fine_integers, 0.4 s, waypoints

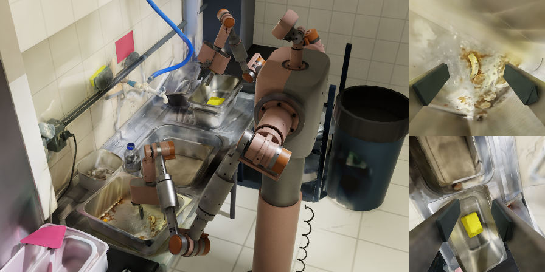R 457 -304 250, 32 18 -93, 91 -32 25, 43. L 387 367 32, 0 0 -100, -95 -31 0, 78. Camera -251 1455 1240, 31 -77 -56, -93 -37 0
45707,-30350,24994,24460,18105,5742,4316,38651,36692,3202,25389,-18454,14,7800

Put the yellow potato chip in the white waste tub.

45701,-30849,24802,24446,18084,5582,4312,38836,36767,2202,25053,-18885,211,3202
